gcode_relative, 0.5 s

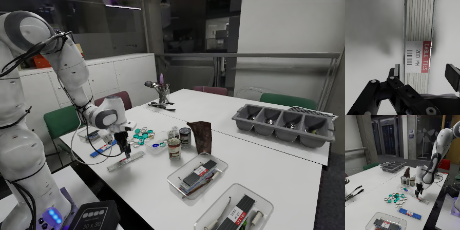R 389 76 49, 0 1 -100, 14 99 1, 69. Camera 27 -674 627, 65 64 -41, 68 -73 -7

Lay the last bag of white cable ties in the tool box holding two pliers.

G91 G1 X0.1 Y-0.1 Z-0.5 A0.0 B0.0 C0.0 S70.1
